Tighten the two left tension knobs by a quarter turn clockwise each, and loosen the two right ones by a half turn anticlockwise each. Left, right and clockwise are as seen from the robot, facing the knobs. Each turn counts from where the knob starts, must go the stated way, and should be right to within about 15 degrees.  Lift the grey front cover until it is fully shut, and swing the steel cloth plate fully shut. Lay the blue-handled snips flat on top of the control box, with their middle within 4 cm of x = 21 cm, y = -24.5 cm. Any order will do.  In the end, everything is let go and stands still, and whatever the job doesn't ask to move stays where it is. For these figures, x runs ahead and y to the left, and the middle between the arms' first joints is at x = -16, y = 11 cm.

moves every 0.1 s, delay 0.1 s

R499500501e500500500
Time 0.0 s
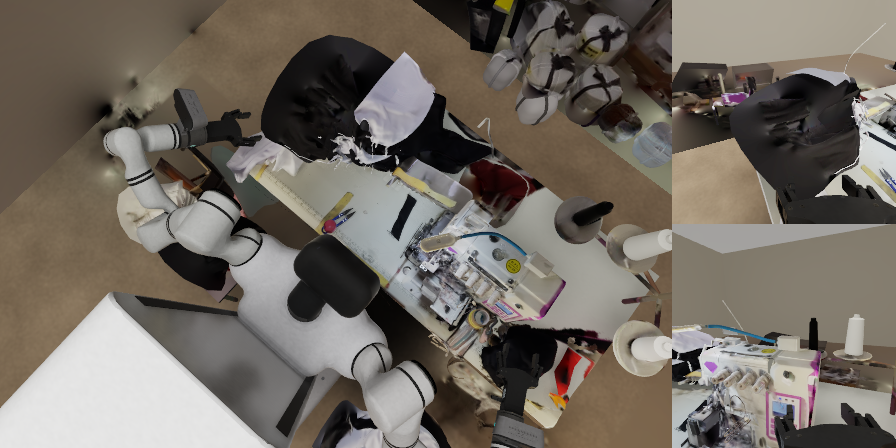C578 R607787235533526591594500466064e534771184 L448788372574557536544499410065e405770303

R498499504501499499500e498499499
R495497508501497497500e496499498
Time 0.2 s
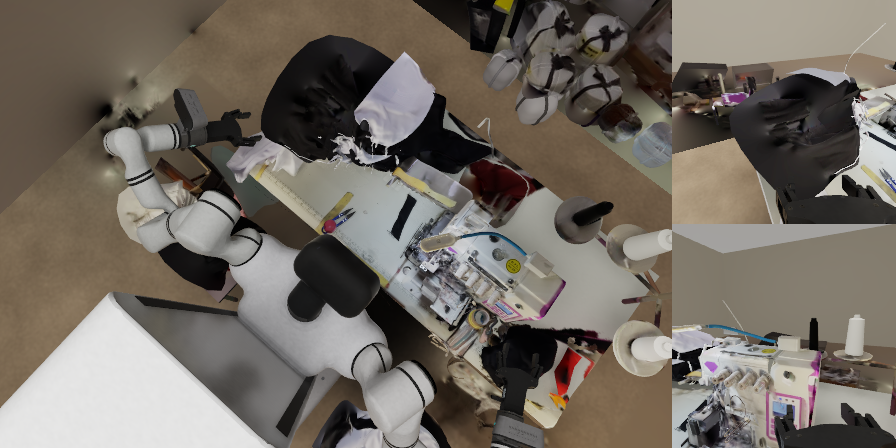C578 R607787236532525591594499467064e533771184 L448788372574557536544499410065e405770303

R492495512502496496500e495498497
R489494516503495496500e493498496
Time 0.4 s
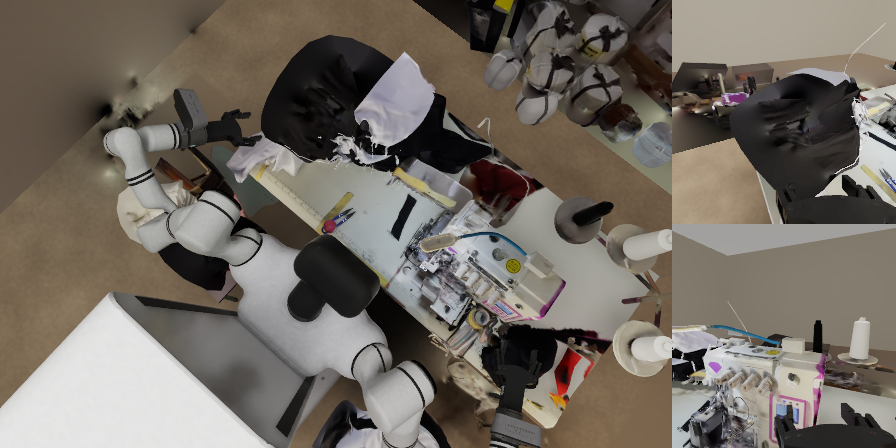C578 R605786238530523592595497470064e532771183 L448788372574557536544499410065e405770303

R487493519504495495500e491497495
R484491521506495495500e489496495
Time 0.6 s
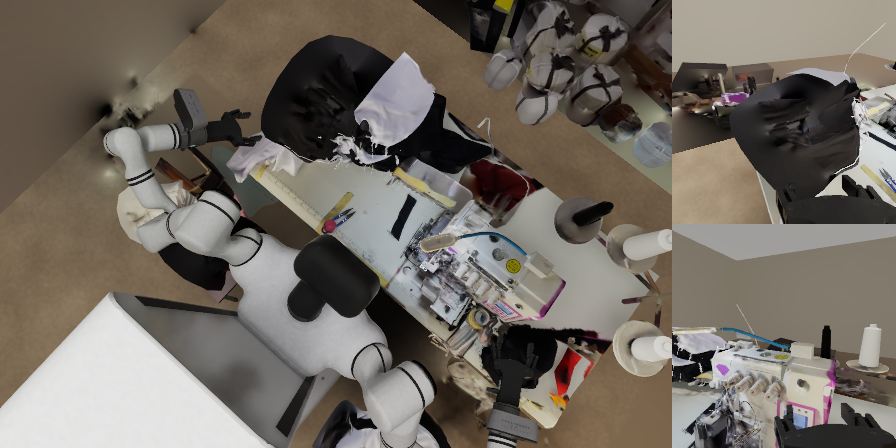C578 R602784243527520594596494474064e531770182 L448788372574557536544499410065e405770303

R482489522508495496500e488496495
R480488524509495496500e487495494
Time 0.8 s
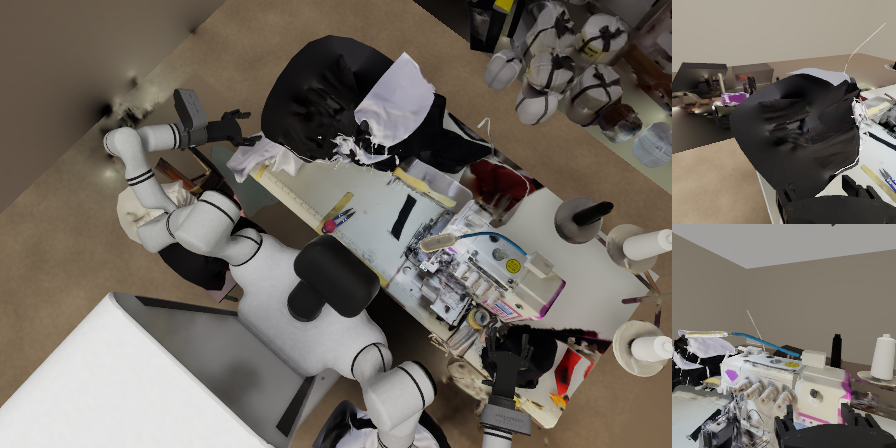C578 R598782248523514596597492478064e528769181 L448788372574557536544499410065e405770303

R479486524510496497500e486495494
R479484523512498499500e485494494
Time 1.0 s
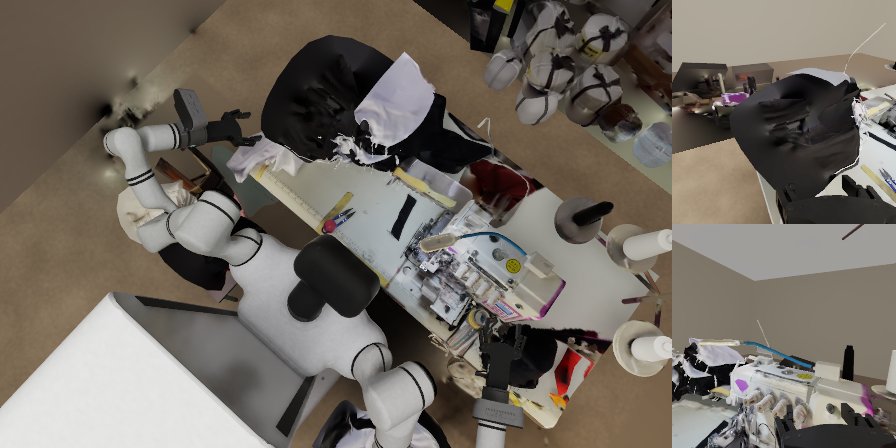C578 R594780253520506598598491481064e526768180 L448788372574557536544499410065e405770303

R480484522513500501500e484494495
R481484519514501503500e483493495
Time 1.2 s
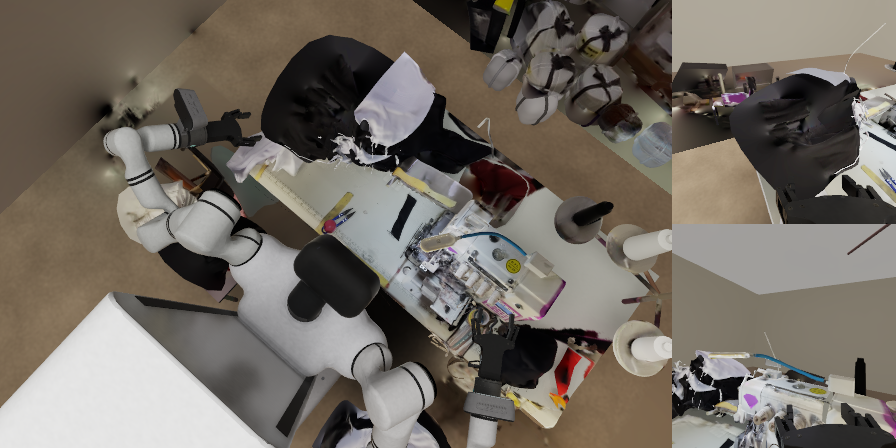C578 R589776258519497598598492481064e522767179 L448788372574557536544499410065e405770303

R484484516514503505500e484493495
R487487514514506508500e482492496
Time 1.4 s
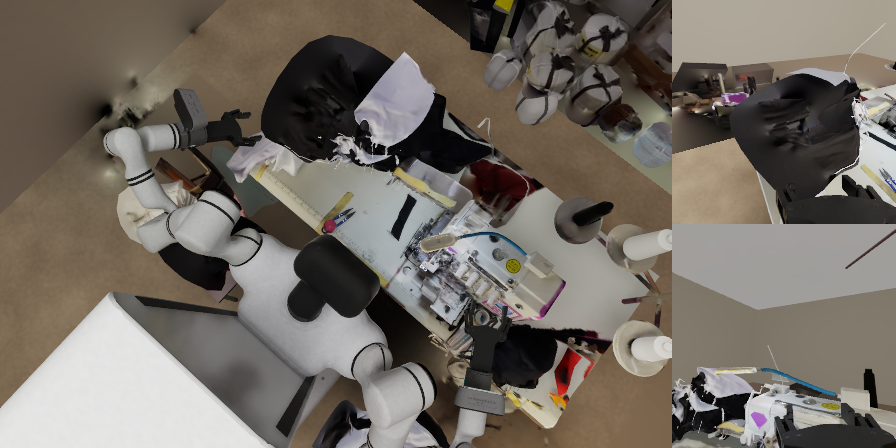C578 R585773262520487597598497479064e519765178 L448788372574557536544499410065e405770303

R490490511513508510500e482492496
R494495508512509513500e483491497
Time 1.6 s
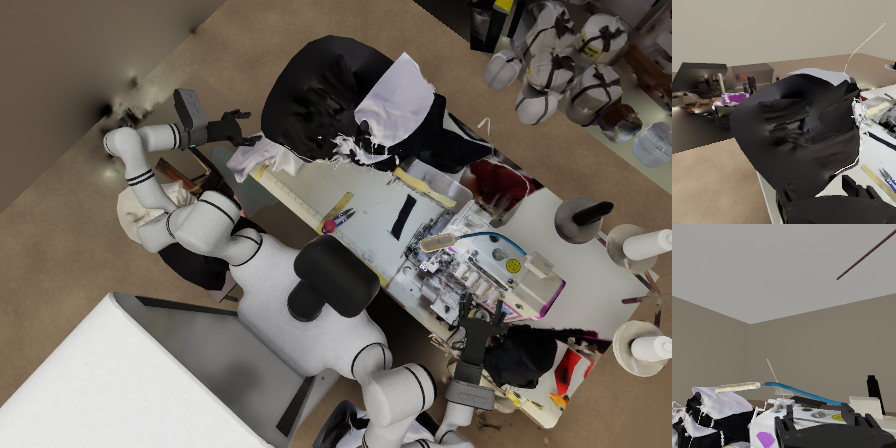C578 R582771265526479594596506474064e515764177 L448788372574557536544499410065e405770303

R496500506511510515500e484492497
R497506504509510516500e485492498
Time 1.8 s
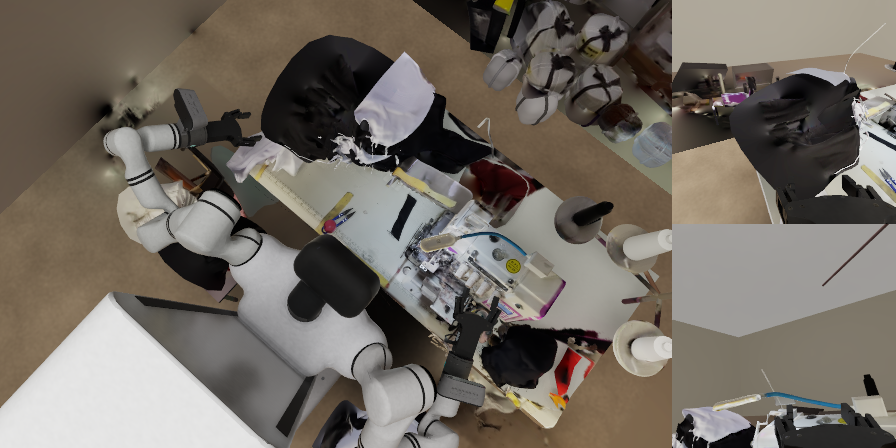C578 R581771267535475590593518469064e512762176 L448788372574557536544499410065e405770303

R497511503508510518500e485492499
R496516502506510519500e485491499
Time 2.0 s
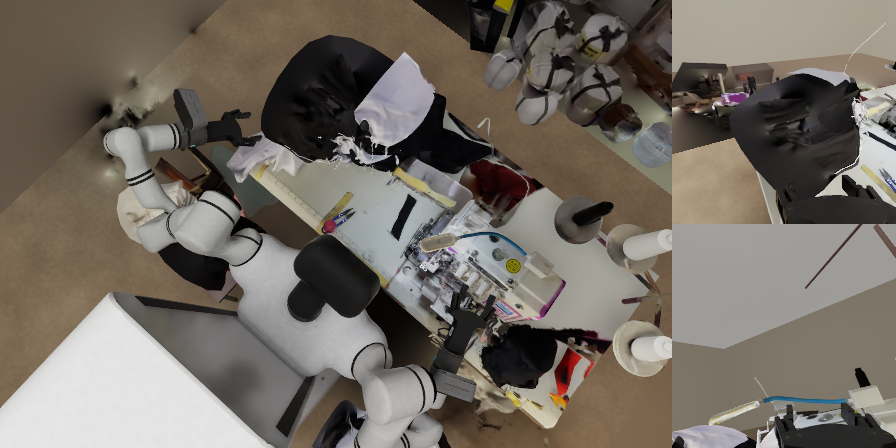C578 R580773268544475586588531464064e509760176 L448788372574557536544499410065e405770303

R494520502504510519500e485491499
R492523502503509519500e486492500
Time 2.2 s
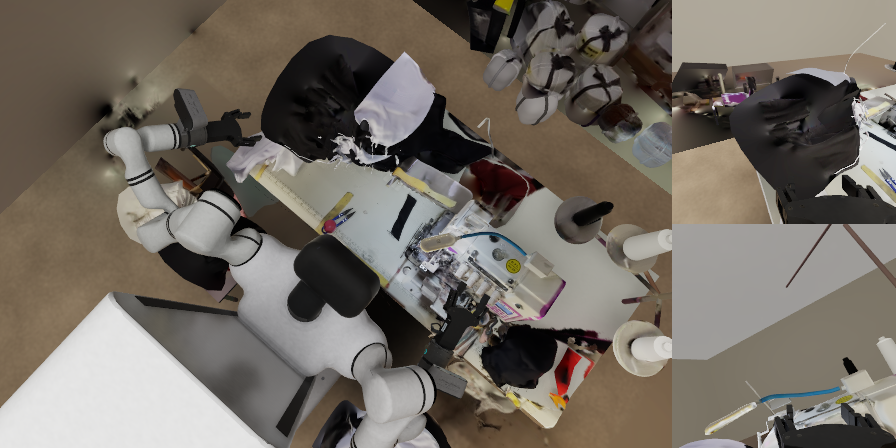C578 R578777269553479582580544460064e506758176 L448788372574557536544499410065e405770303

R490524503502507519500e488493500
R489523503501506518500e489493500
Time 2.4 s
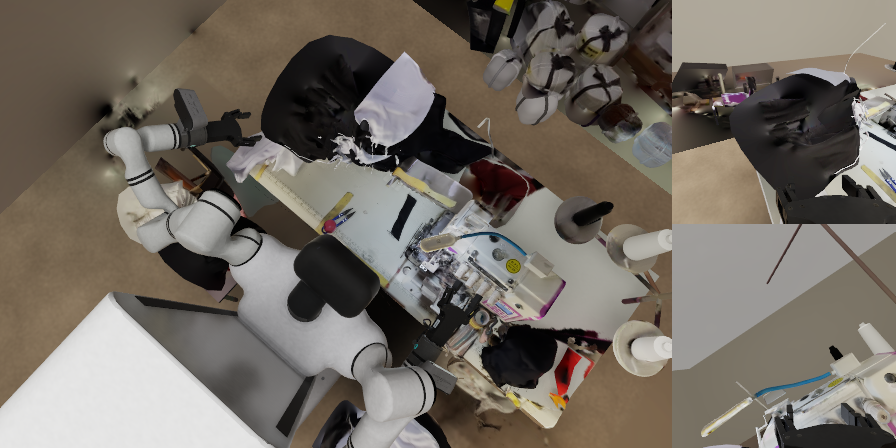C578 R576782270559485579571555457064e504757176 L448788372574557536544499410065e405770303

R487521504501505516500e490494500
R487519504501504514500e492495501
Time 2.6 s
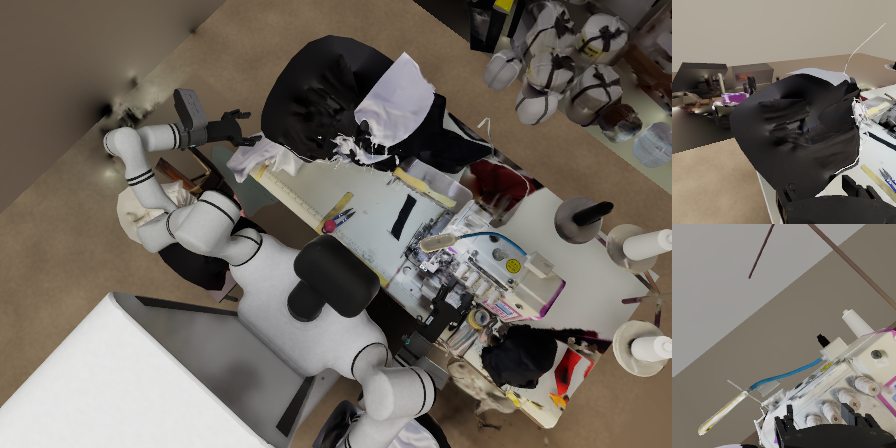C578 R573786271563492577563563455064e502755176 L448788372574557536544499410065e405770303

R489516503500503511500e494496501
R491511502500502508500e495497500
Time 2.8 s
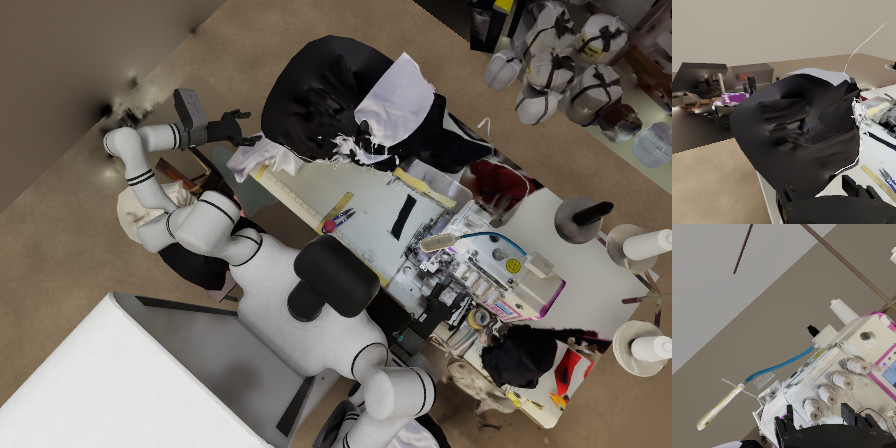C578 R571790271565497576556568453064e501755176 L448788372574557536544499410065e405770303

R495506501500501505500e497498500
R498502500e499499500
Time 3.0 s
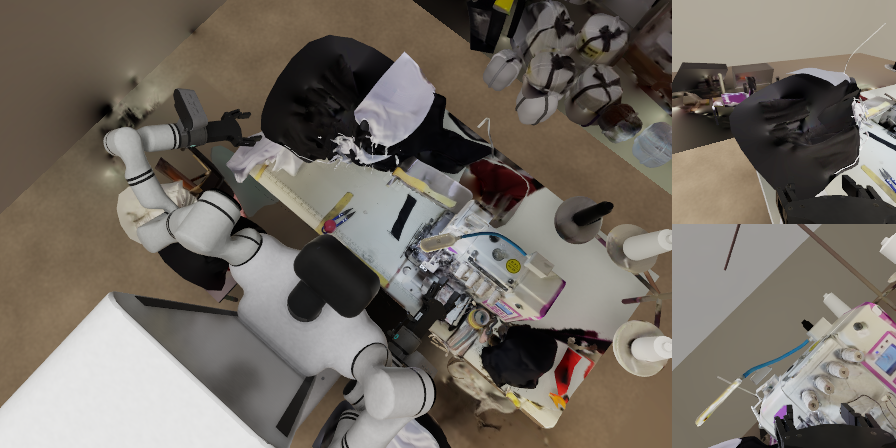C578 R569791272566500575553570453064e500754176 L448788372574557536544499410065e405770303

hold
hold
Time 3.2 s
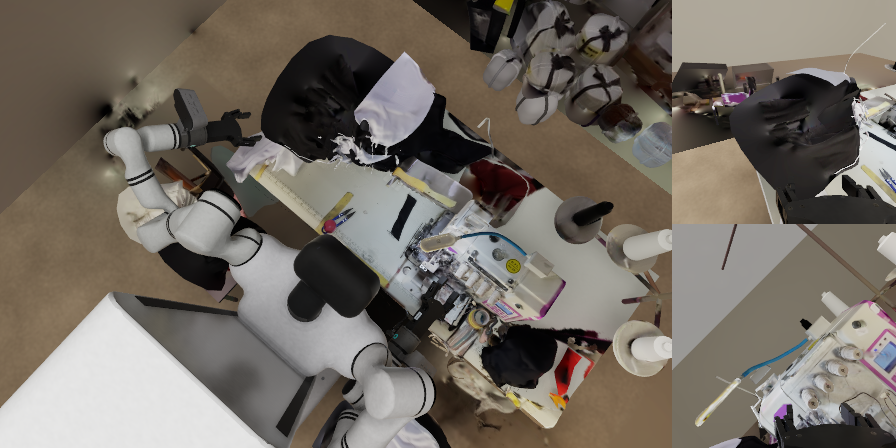C578 R569791272566500575553571453064e500754176 L448788372574557536544499410065e405770303

hold
hold
R503501504500500500464
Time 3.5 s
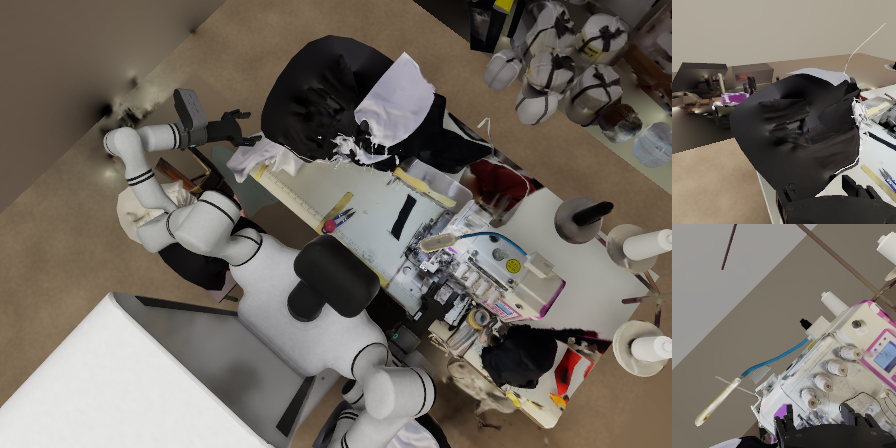C578 R569791272566500575553571453064e500754176 L448788372574557536544499410065e405770303

R506501508500500500464
R512500514501500500475
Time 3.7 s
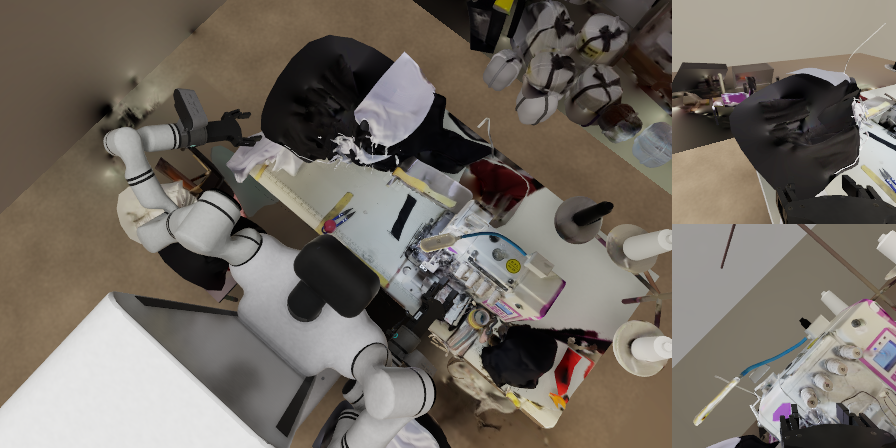C578 R570792273566501575553570453035e500755176 L448788372574557536544499410065e405770303

R516500519501500500493
R513499517
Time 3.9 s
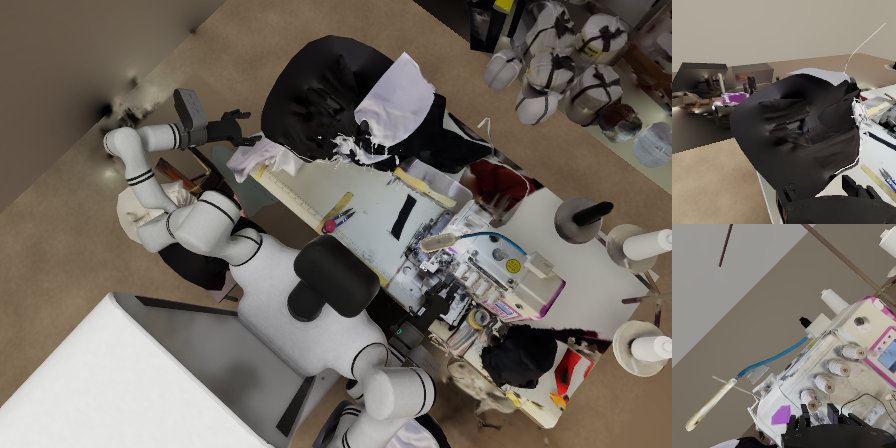C578 R573792276566501575553571453028e501758178 L448788372574557536544499410065e405770303

R509498512
R505499506500500500481
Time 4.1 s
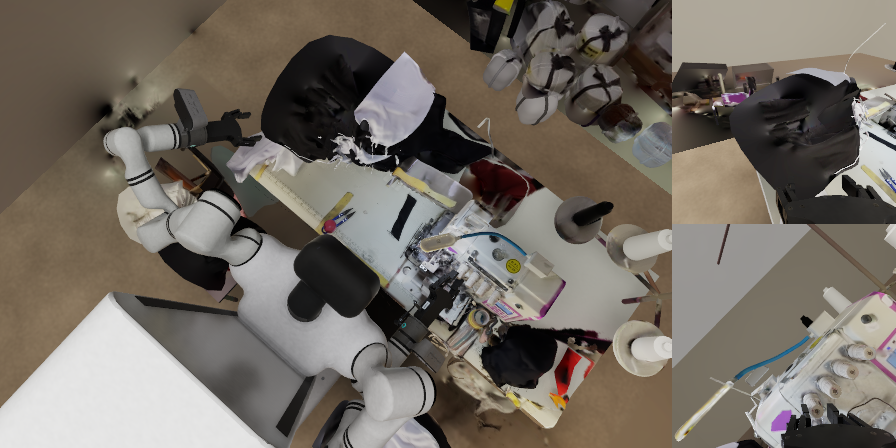C578 R575792279566500575553571453028e502759179 L448788372574557536544499410065e405770303

R503499502500500500481
R501499501500500500488
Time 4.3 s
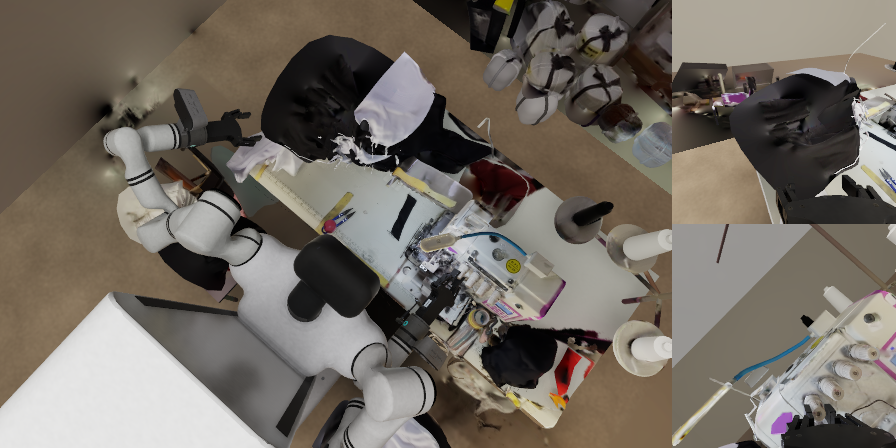C578 R575792279566500575553571453019e502760180 L448788372574557536544499410065e405770303

R501499500500500500490
R501499499500500500490
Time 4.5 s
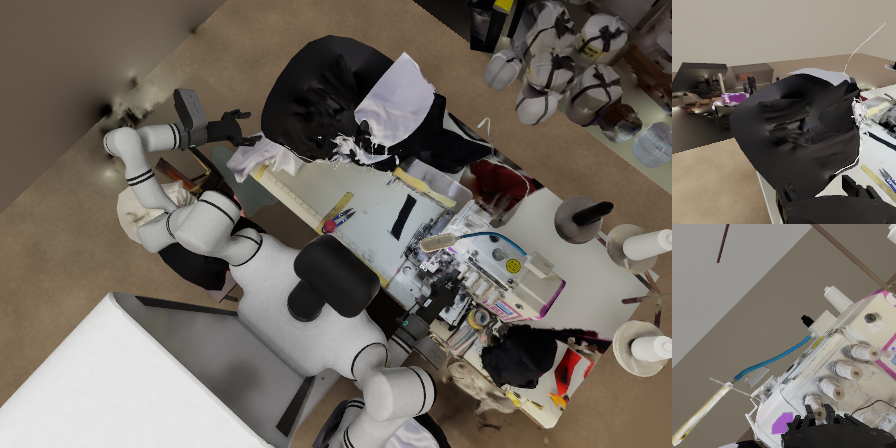C578 R575792279566501575553571453019e502760180 L448788372574557536544499410065e405770303

R501499499500500500490
R501499500515501516490
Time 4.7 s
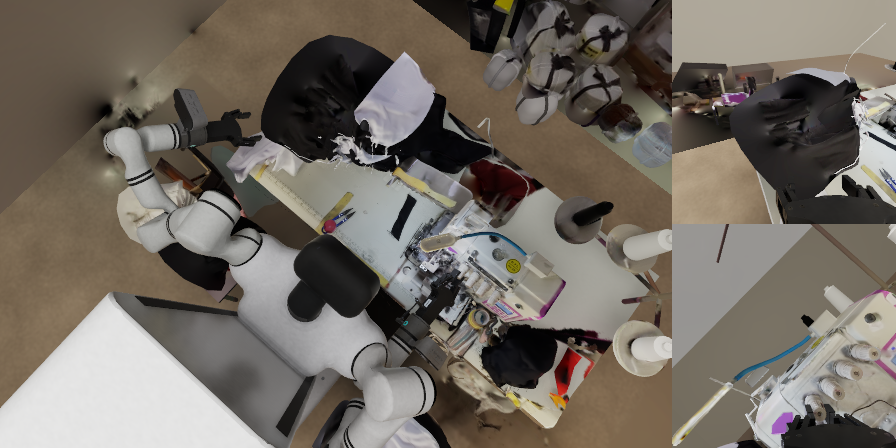C578 R575792279566501575553571453019e502760179 L448788372574557536544499410065e405770303

R501499500530501533490
R501499500534500538490e526503489
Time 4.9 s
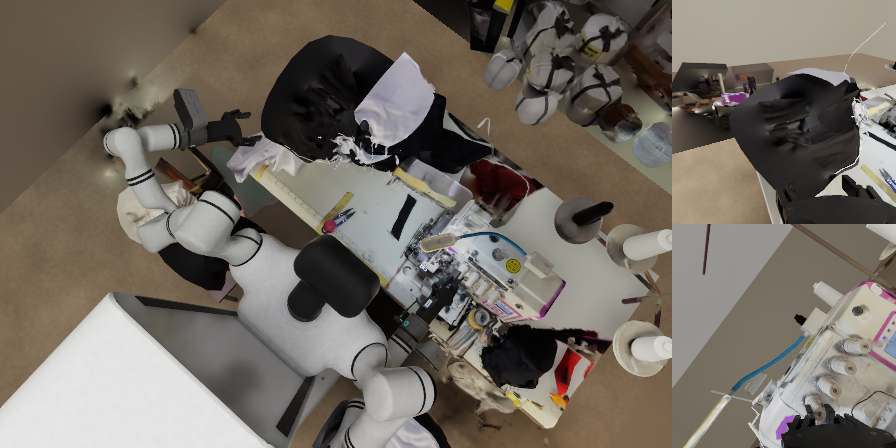C578 R575792279566500575532590471019e505760178 L448788372574557536544499410065e405770303

R501500499534500538490
R501500499534500538490
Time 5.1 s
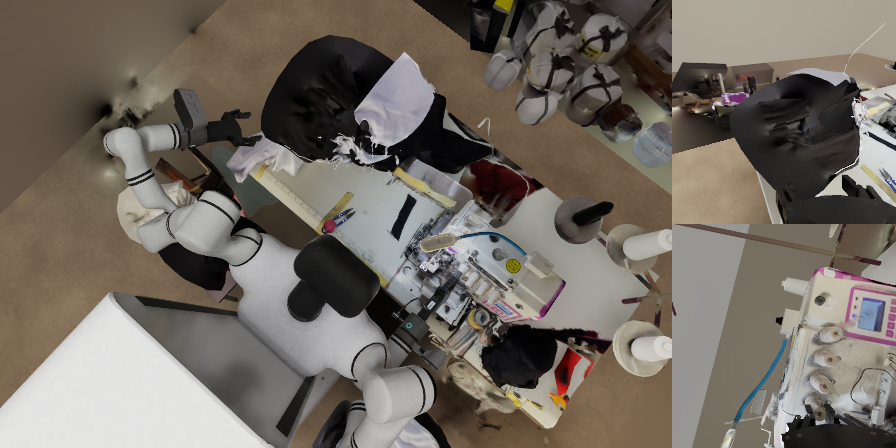C578 R575792279566500575504600497019e510761176 L448788372574557536544499410065e405770303

R501500499533500538490
R501500499533500538490
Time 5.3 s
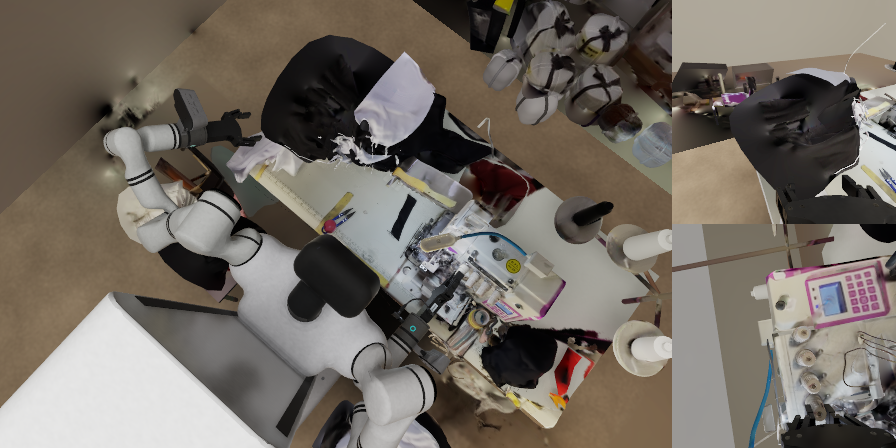C578 R575792279566500575475594522019e515761175 L448788372574557536544499410065e405770303

R501500499533500538490
R501501500519500521514
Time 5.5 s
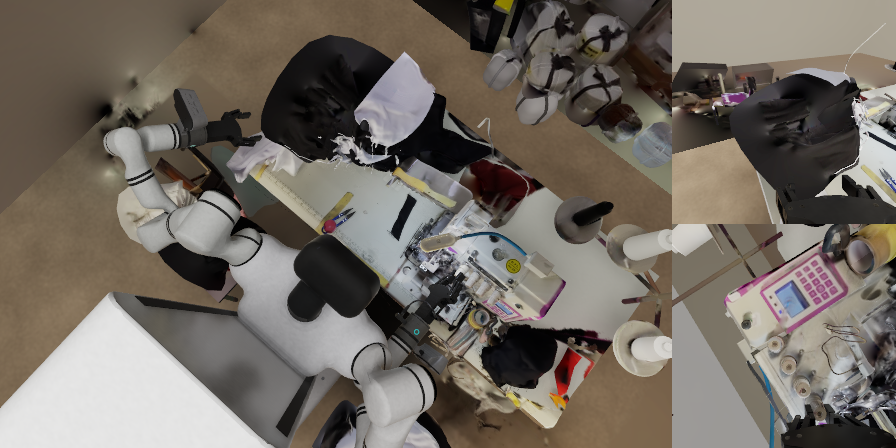C578 R575791279566500575450574544019e519762174 L448788372574557536544499410065e405770303

R501501500504500504509
R501501500500500500506
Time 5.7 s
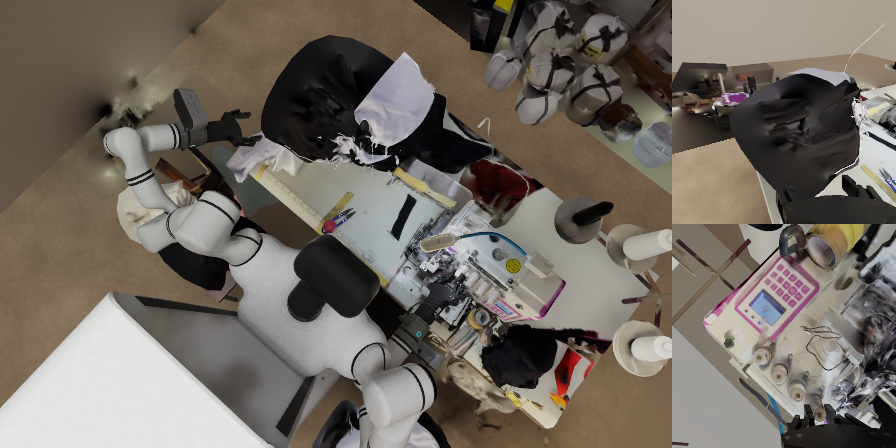C578 R575792279566500575447571547028e521762174 L448788372574557536544499410065e405770303

hold
hold
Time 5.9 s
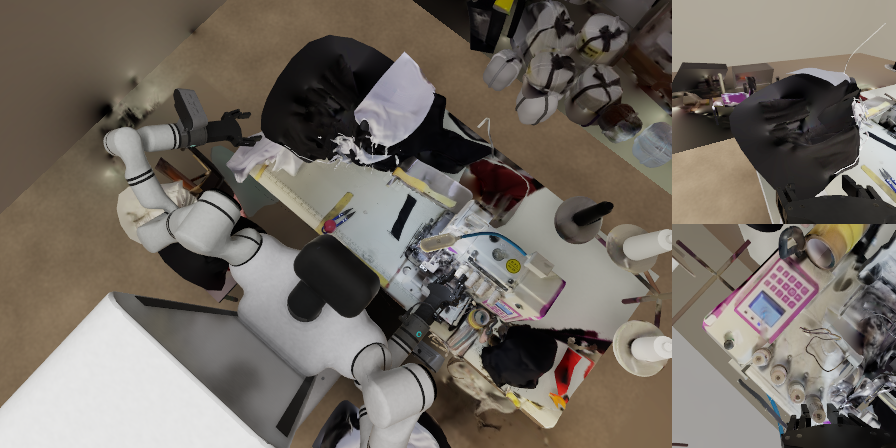C578 R575792279566500575447571547028e521762174 L448788372574557536544499410065e405770303

hold
R496499495
R491499490
R498501483
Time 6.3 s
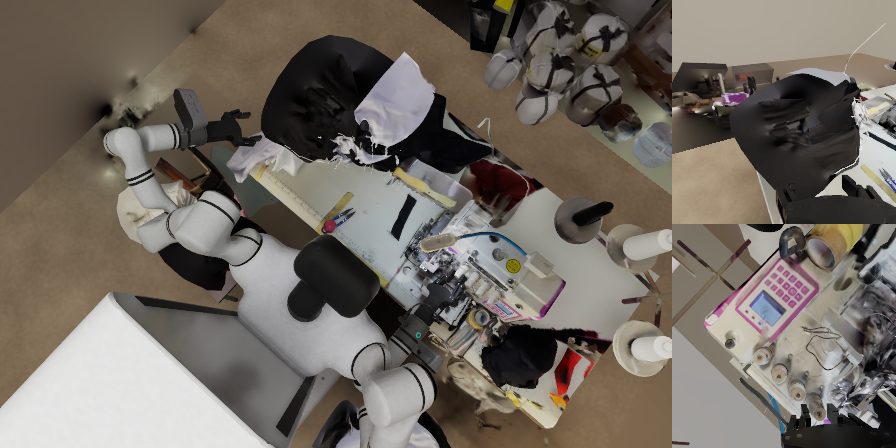C578 R574791278566500575447571547028e521761173 L448788372574557536544499410065e405770303

R508501479
R512501481
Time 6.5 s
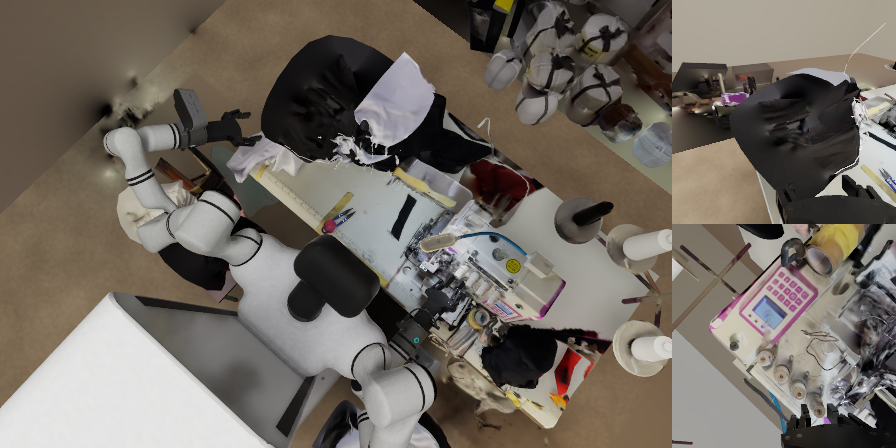C578 R575792273566500575447570547028e522759171 L448788372574557536544499410065e405770303

R512501486
R507500493
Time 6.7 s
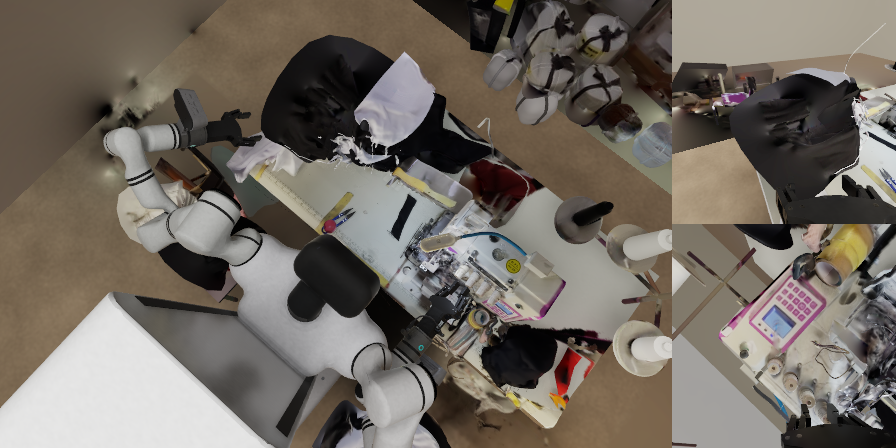C578 R577792271566500575447570547028e524757169 L448788372574557536544499410065e405770303

R503500498
hold
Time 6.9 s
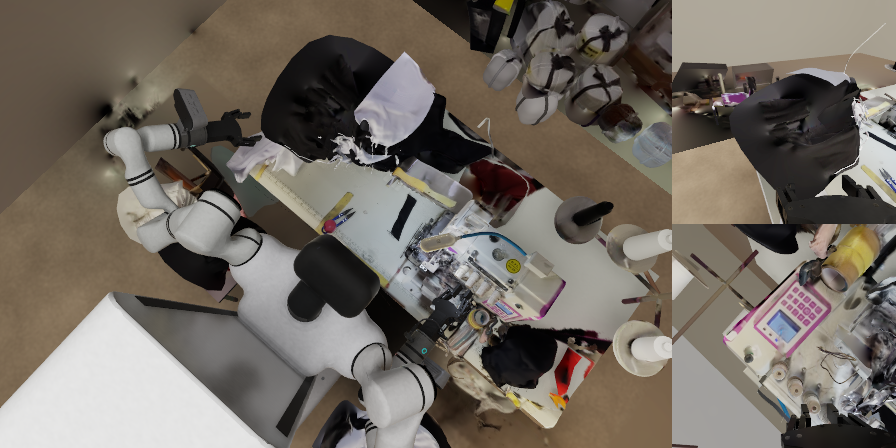C578 R578792270566500575447571547028e525757169 L448788372574557536544499410065e405770303

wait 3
R504500504
R507499508
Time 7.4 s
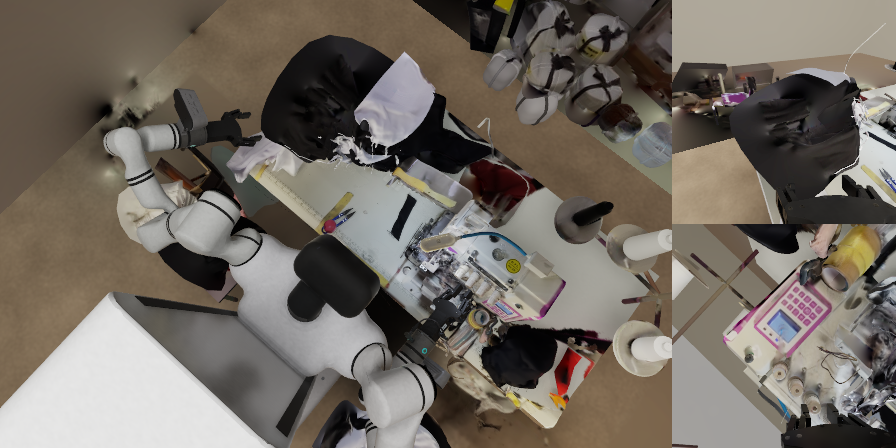C578 R579792270566500575447571546028e525757169 L448788372574557536544499410065e405770303

R508498510
R508499511
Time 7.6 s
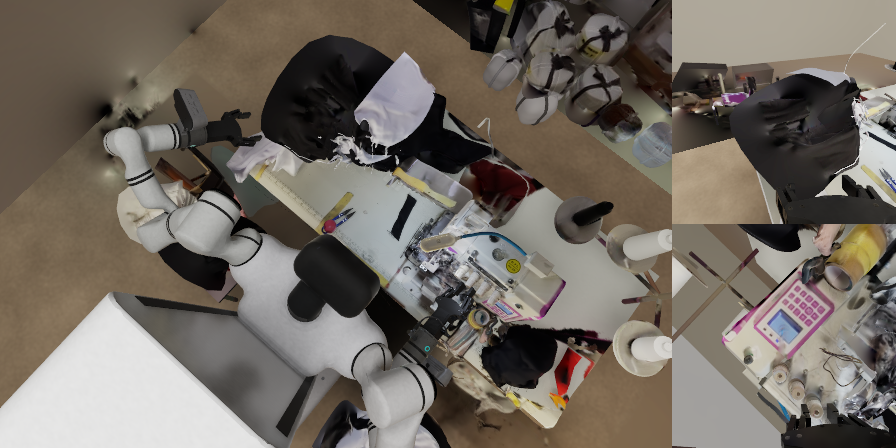C578 R581792272566500575447571546028e526758170 L448788372574557536544499410065e405770303

R505500507500500500481
R501499503501500500481
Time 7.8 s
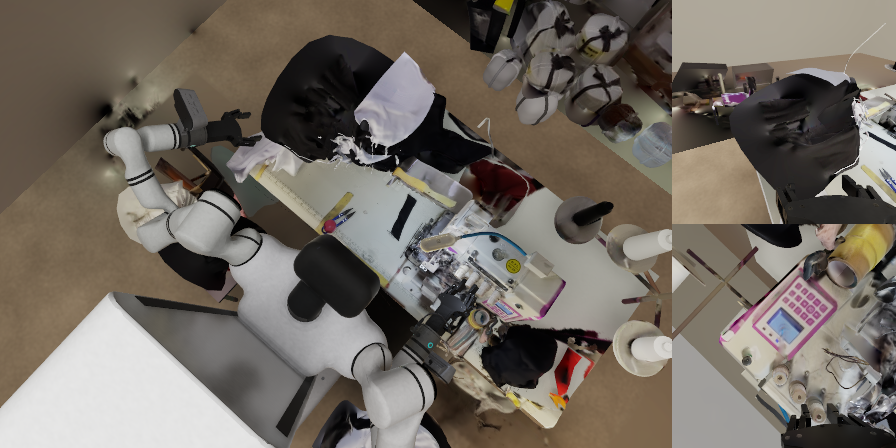C578 R582792274566500575447571546021e526759170 L448788372574557536544499410065e405770303

R500499501501500500488
R500499501500500500490
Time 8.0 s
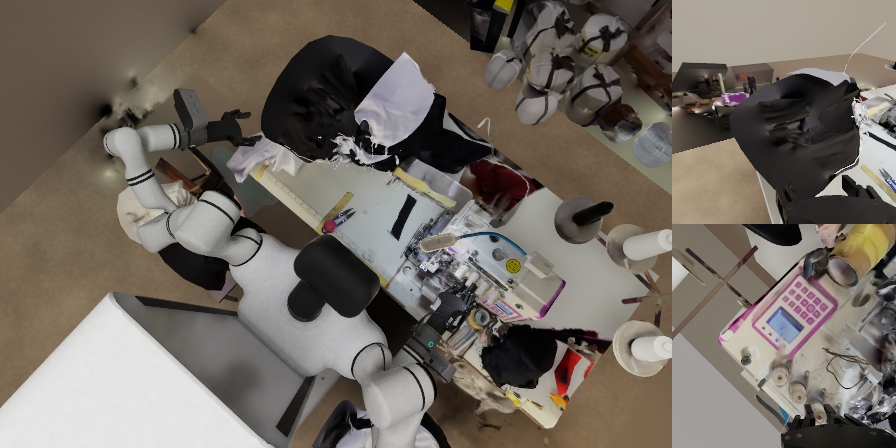C578 R582792274566500575447571546019e526759170 L448788372574557536544499410065e405770303

R500499501500500500490
R500499501500500500490
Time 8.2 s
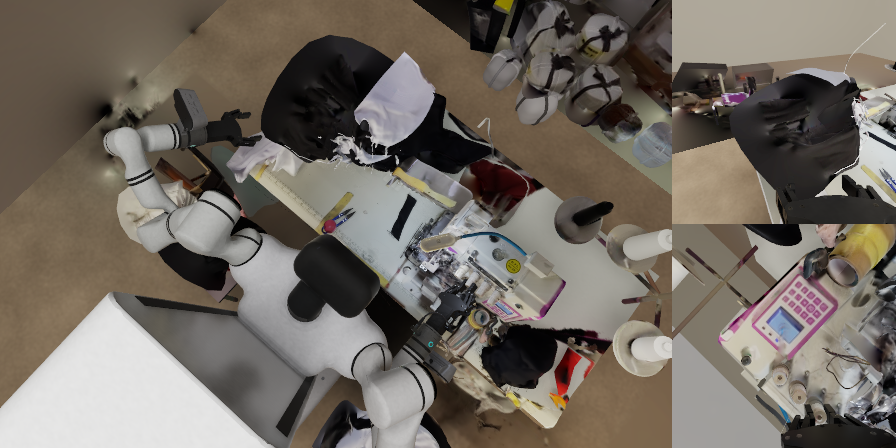C578 R582792274566500575447571546019e526759170 L448788372574557536544499410065e405770303

R500499501515500517490
R500499501530500534490
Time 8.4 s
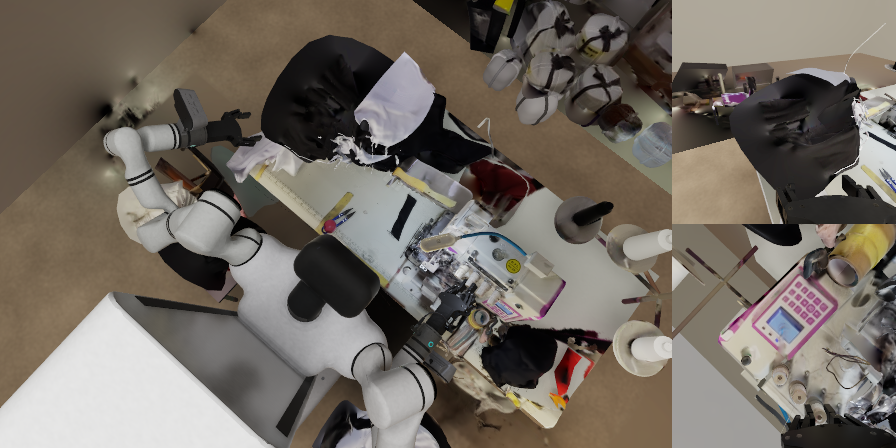C578 R582792274566500575440560553019e528759170 L448788372574557536544499410065e405770303

R500499501534500538490
R500499501533500537490
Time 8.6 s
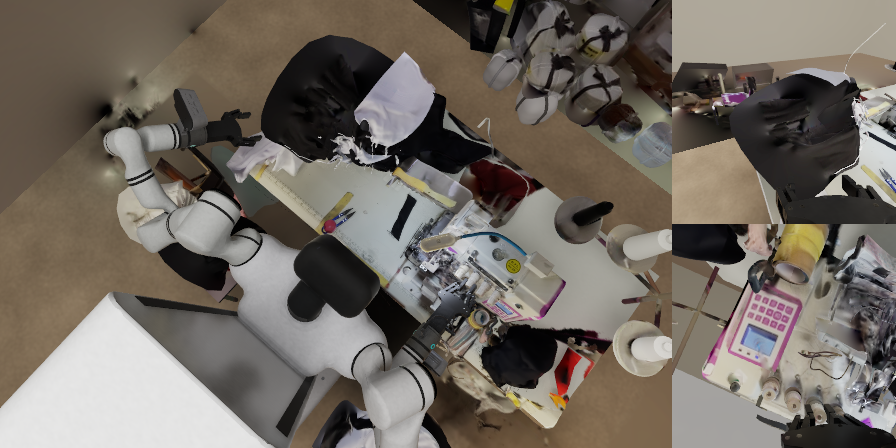C578 R582792274566500575427524564019e531759171 L448788372574557536544499410065e405770303

R500499500533500537490
R500499500534500537490
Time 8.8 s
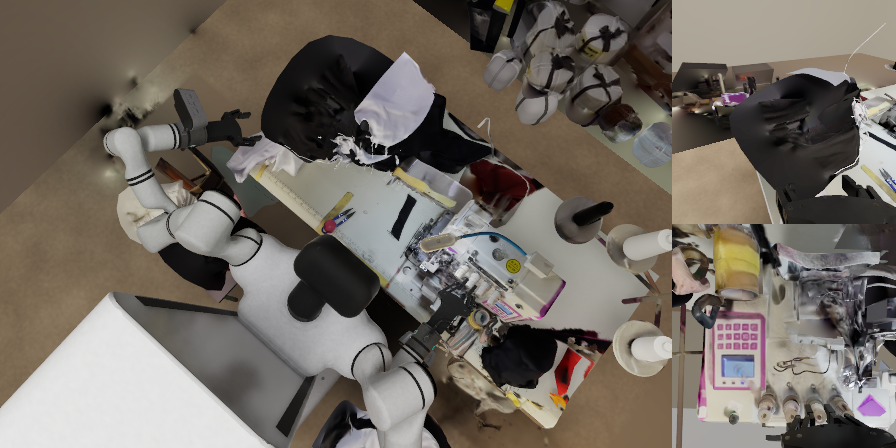C578 R582792274566501575426485565019e535759171 L448788372574557536544499410065e405770303

R500498500534500538490
R501498500533500537490
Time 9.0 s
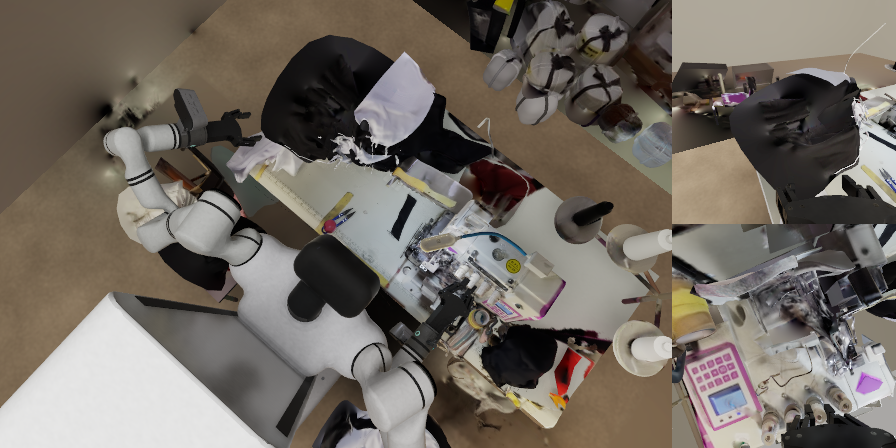C578 R582792274566500575436448557019e538760172 L448788372574557536544499410065e405770303

R501499500518500520514
R501499500504500503509e497500499
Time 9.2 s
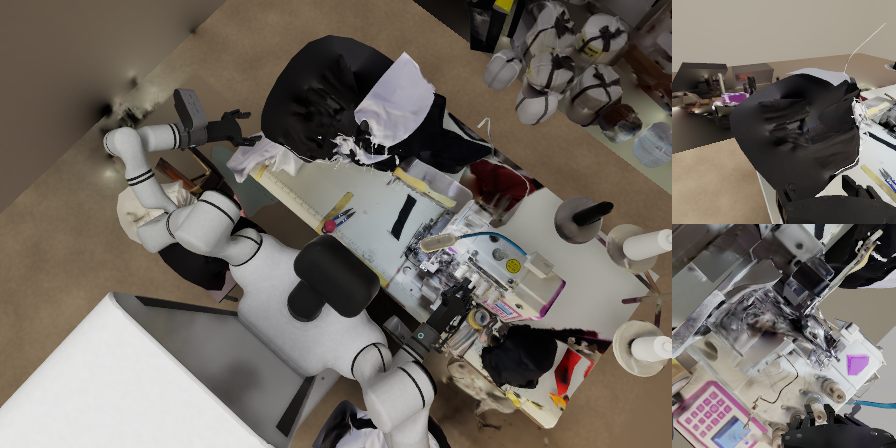C578 R582792274566500575447429547021e540760172 L448788372574557536544499410065e405770303

R500499500500500500506e494499498
hold
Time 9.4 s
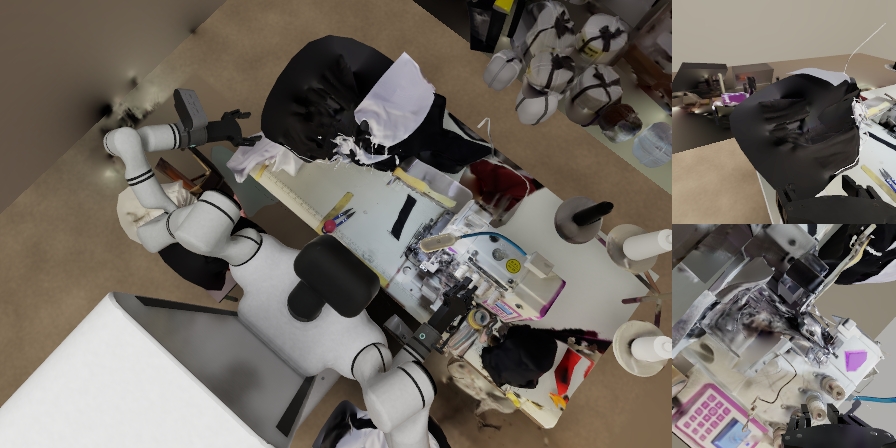C578 R582792274566500575447430547028e540760172 L448788372574557536544499410065e405770303

hold
hold
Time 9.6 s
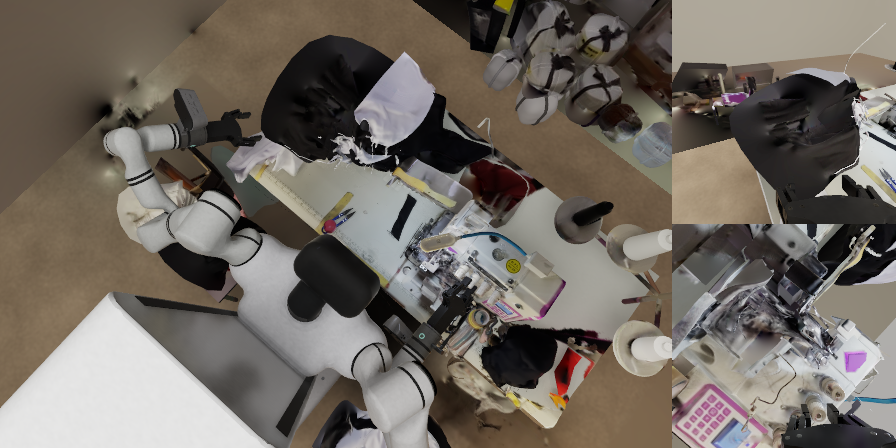C578 R582792274566500575447429547028e539759172 L448788372574557536544499410065e405770303

R495500495
R490500489
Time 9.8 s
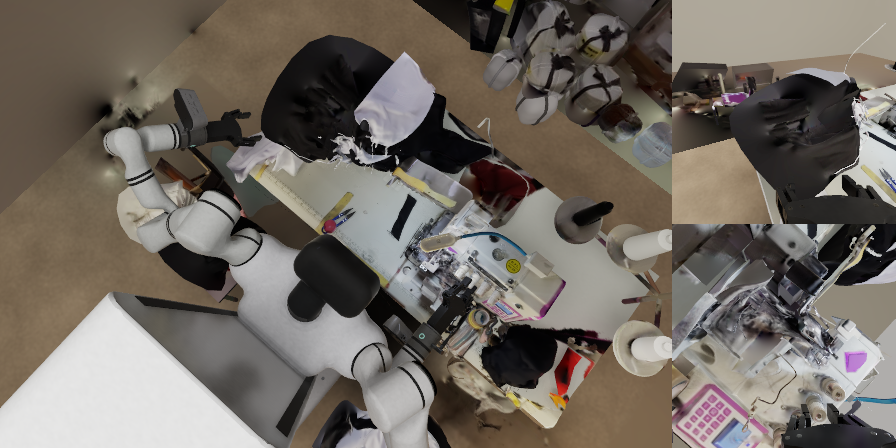C578 R581791273566500575447429546028e539759171 L448788372574557536544499410065e405770303

R497500483
R507500479
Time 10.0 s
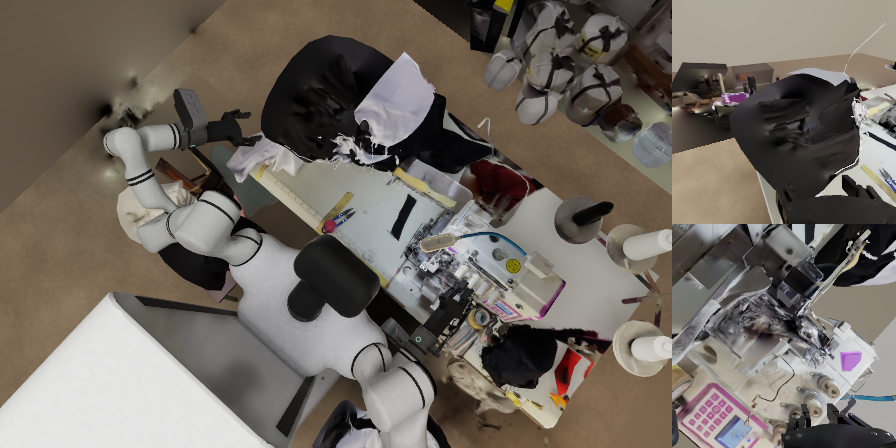C578 R580792270566500575447429546028e539757170 L448788372574557536544499410065e405770303

R512500482e499487490
R514500486e498490492
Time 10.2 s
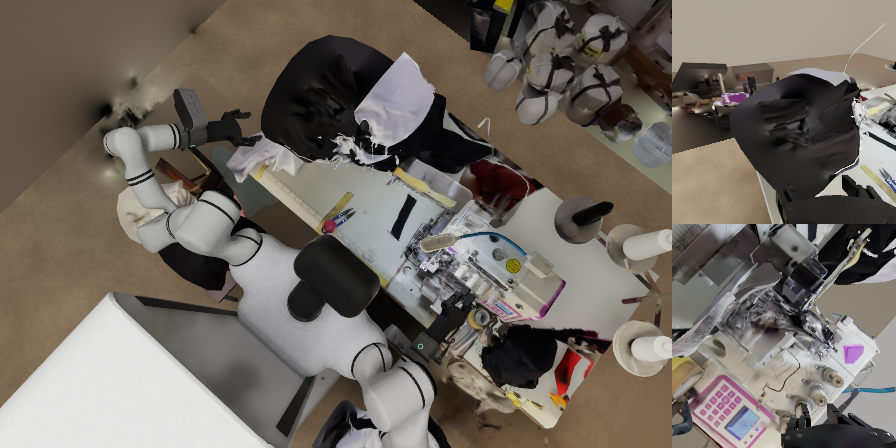C578 R583791266566500575447429546028e539755169 L448788372574557536544499410065e405770303

R507501492
R502501497
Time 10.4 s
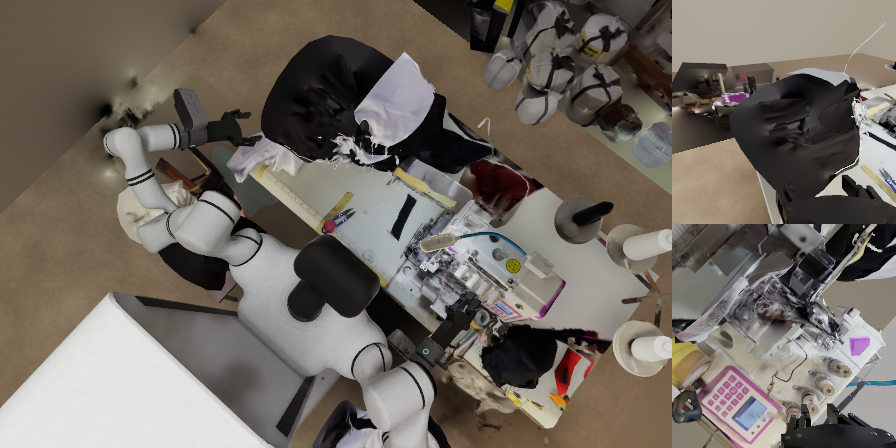C578 R584791265566500575447429547028e539754168 L448788372574557536544499410065e405770303

hold
hold
